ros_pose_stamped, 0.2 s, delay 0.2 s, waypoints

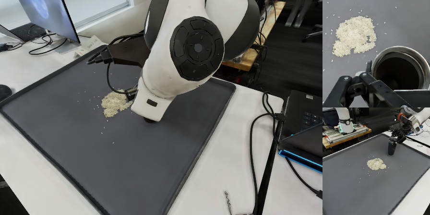R 598 91 128, -33 -63 -71, -89 46 0, 73. Camera 877 378 468, -53 -43 -73, -58 81 -7
pose: {position: {x: 0.5982, y: 0.0908, z: 0.1284}, orientation: {x: 0.478, y: -0.791, z: 0.199, w: 0.326}}
gripper: {position: 0.0733}

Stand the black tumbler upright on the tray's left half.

pose: {position: {x: 0.5896, y: 0.1014, z: 0.1285}, orientation: {x: 0.464, y: -0.800, z: 0.189, w: 0.331}}
gripper: {position: 0.0333}
